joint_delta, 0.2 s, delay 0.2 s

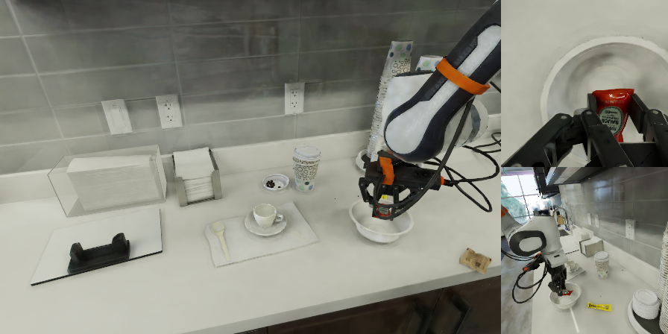R joints 10 10 -20 -146 5 156 49, 443 -91 74, -1 -1 -100, 89 46 -1, 37. Camera 219 508 527, 69 -54 -48, -64 -77 -5

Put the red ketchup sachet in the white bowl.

R467585549514576568442463
